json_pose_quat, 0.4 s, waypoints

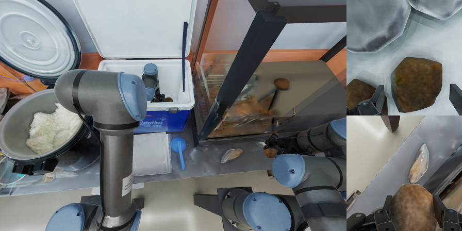R 207 -452 318, 7 4 -100, 72 69 8, 54. L 655 73 67, 0 0 -100, 43 90 0, 81. Camera 71 -1 942, 47 -5 -88, -5 -100 3
{"right": {"position": [0.207, -0.452, 0.318], "rotation": [0.027, 0.392, 0.919, 0.032], "gripper": 0.054}, "left": {"position": [0.655, 0.073, 0.067], "rotation": [0.001, 0.219, 0.976, 0.000], "gripper": 0.081}}

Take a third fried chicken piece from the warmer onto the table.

{"right": {"position": [0.237, -0.438, 0.268], "rotation": [0.021, 0.236, 0.971, -0.027], "gripper": 0.044}}
